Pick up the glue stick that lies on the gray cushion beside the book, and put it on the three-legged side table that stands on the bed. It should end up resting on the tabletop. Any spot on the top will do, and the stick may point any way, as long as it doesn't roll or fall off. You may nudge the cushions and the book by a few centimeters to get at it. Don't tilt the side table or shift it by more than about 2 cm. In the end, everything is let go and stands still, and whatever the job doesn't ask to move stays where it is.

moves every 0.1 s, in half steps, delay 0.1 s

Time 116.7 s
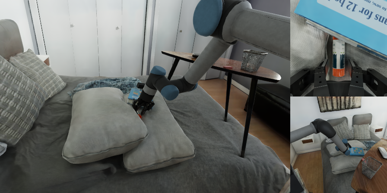C527 R499643476469595509589526537040

R500512498
R500512496
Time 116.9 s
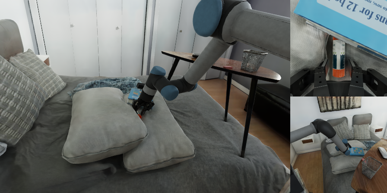C527 R499643477469594509589526537040

R500512496
R498512496
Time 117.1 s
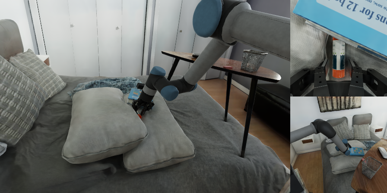C527 R499644477469594509589526537040

R500512496
R500510496
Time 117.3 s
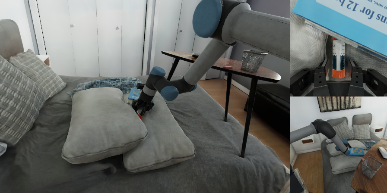C527 R499644477469594509589526537040

R500508496
R502506496
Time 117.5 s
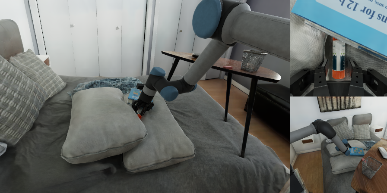C527 R498644477469594509589526537040

R502506496
R502504496
R500504496
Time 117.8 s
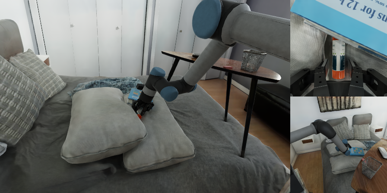C527 R499645476469595509589526537040

hold
hold
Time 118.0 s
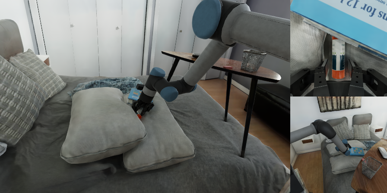C527 R499645476469595509589526537040

hold
hold
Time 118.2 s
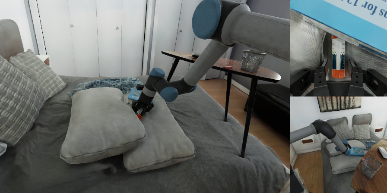C527 R499645476469595509589526537040

hold
R500498502
R500498502
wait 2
R500498502500500502460
R500498502500500502460
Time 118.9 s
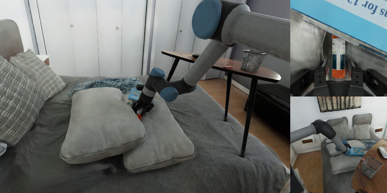C527 R499645476469595509589526537040

R500498502500500502460
hold
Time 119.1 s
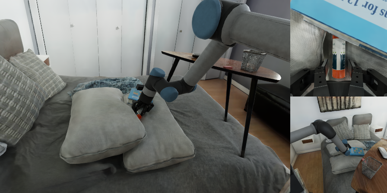C527 R498645476469595509589526537030

R500498502500500500470
R500500500500500500474
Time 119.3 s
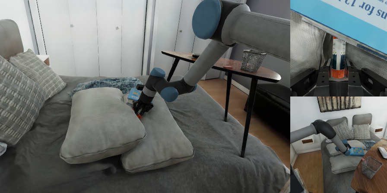C527 R499645476468594509589526537026

R500500500500500500475
R500500500500500500475
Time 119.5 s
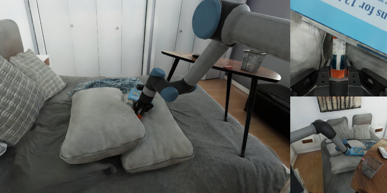C527 R499645476468594509589526537026

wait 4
R502492500
R502484498
R507480487
R513476479
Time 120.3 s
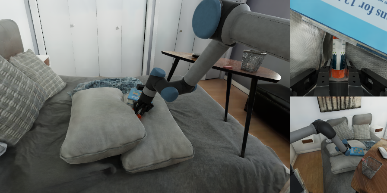C527 R499645476469595509589526537025

R511480481
R514478475
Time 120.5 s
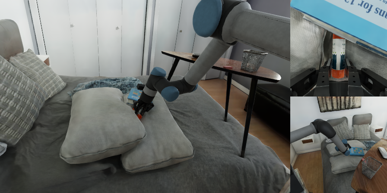C527 R500644474469595509589526537025

R514478473
R514478473
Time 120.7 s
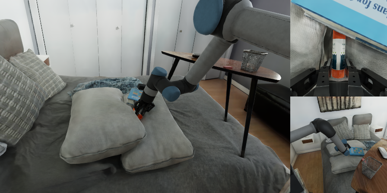C527 R501643473469595509589526537025

R514472475
R514466477
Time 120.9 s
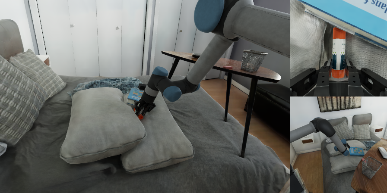C527 R502642471469595509589526537025

R515460479
R515460481
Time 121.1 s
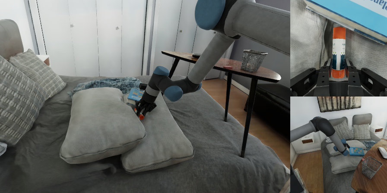C527 R503640469469595508589526537025

R513456485
R511452491
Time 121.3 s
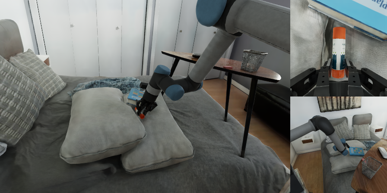C527 R504638468469595508589526537025

R512448493
R512446497
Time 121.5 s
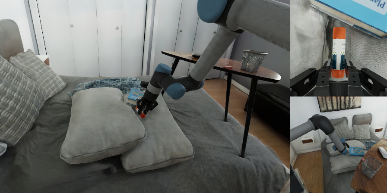C527 R504636467469595508589526537025

R510450497
R508462499
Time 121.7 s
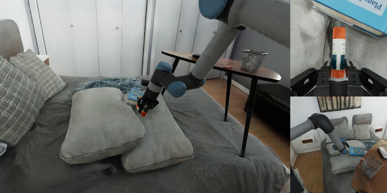C527 R505633467469595508589526537025

R504474502
R502482502
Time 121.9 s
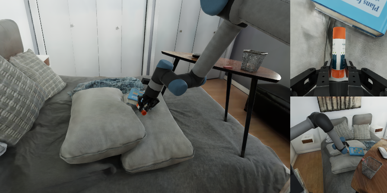C527 R506631466469595509589526537025

R500488504
R500490504
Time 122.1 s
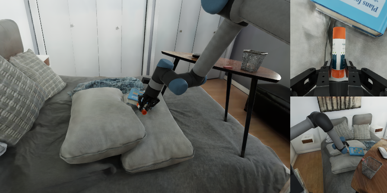C527 R506631466469595509589526537025

R500492504
R500494504
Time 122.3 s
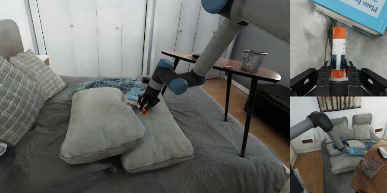C527 R506630467469595509589526537025

R500496502
hold
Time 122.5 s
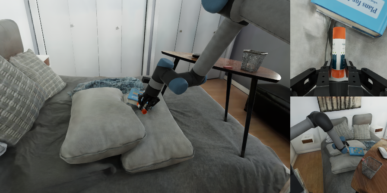C527 R506630467468594509589526537025

hold
hold
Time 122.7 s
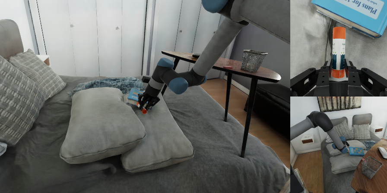C527 R506629467468594509589526537025

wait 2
R507488514500504498490
R525452548500514494490
R557398600499528490490
R599330656499544486490
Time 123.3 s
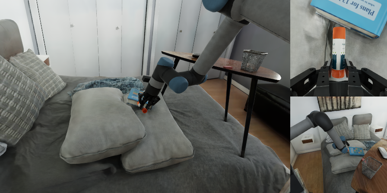C527 R507627470470595510590525535025

R588346638499538488490
R628292666499550484490
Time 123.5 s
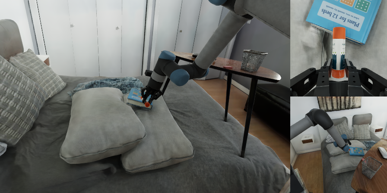C527 R513617479474596512594522526025

R603338623499538488490
R648282646499552484490
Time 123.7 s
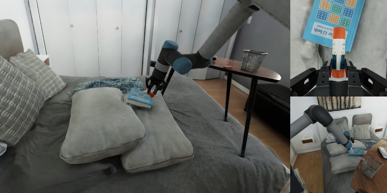C527 R520606488478597514596520517025

R620328610499540488490
R669270625499554484490
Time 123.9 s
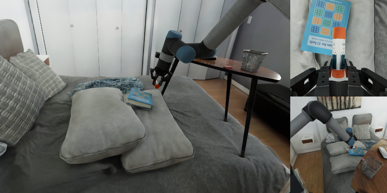C527 R527595496482597516598517508025

R635318591499542488490
R683262596499554484490
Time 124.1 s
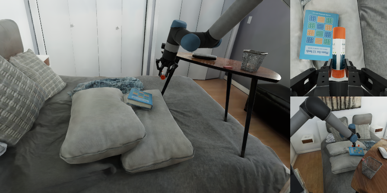C527 R536583503487598517599514498025

R643314568499540488490
R687268565499550484490
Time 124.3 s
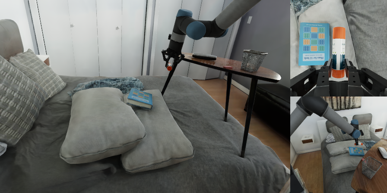C527 R546570508491598518599511488025

R645322546499538488490
R677286536501546484490
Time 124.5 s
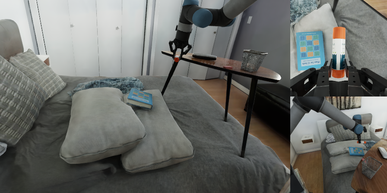C527 R556558511496598518598508479025

R636338523501536488490
R653316512501540488490
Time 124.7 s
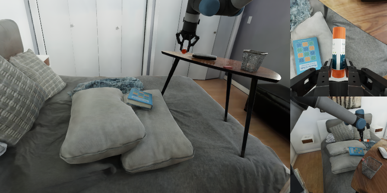C527 R565547513500598518596505471025

R650322502501540488490
R630346497501534490490
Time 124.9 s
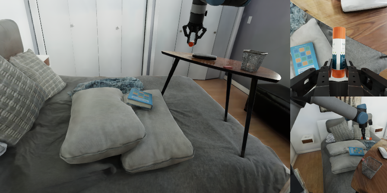C527 R574537514504598518593503464025

R596386495499524492490
R560428496500516496490
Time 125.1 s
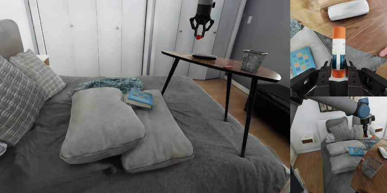C527 R582527514507598518590501457025

R532460498500508498490
R516480499
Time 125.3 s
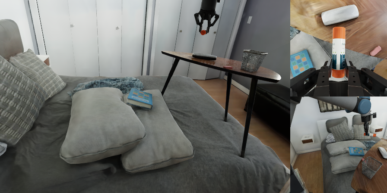C527 R585524513509598517589500455025

R506490502
R502494502
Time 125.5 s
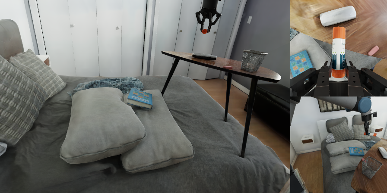C527 R586523513509598517589500454025

R500496502
hold
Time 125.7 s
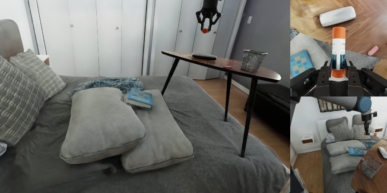C527 R586523513509598517589500454025

hold
hold
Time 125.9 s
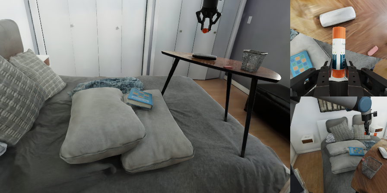C527 R586522513509598518589500454025

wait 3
R541550513500512500490
R633652533502542498490
R631650533502542498490
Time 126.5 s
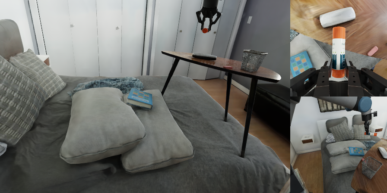C527 R588525514509598518588500452025

R705732530502564498490
R666688519500552498490
